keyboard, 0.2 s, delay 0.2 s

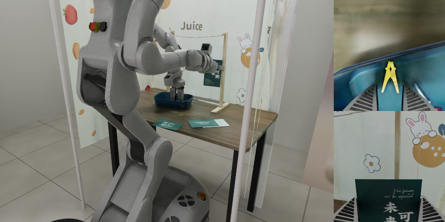R 251 233 1275, 41 26 87, 90 0 -43, 98. L 71 485 1435, 11 99 10, -79 2 61, 40. Camera 516, 0 35 94, 100 0 0

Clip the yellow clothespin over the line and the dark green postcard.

R> x2 L> f2 z2
